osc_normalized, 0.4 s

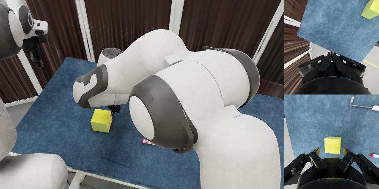R 404 228 109, -3 25 -97, 10 -96 -25, 85. L 513 560 205, 0 1 -100, -88 -48 0, 1. Camera -99 -95 872, 63 18 -75, 28 -96 0

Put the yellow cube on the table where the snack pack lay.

[0.002, 0.039, -0.180, -0.016, -0.010, 0.015, -1.00, 0.000, 0.000, 0.000, 0.000, 0.000, 0.000, 1.00]
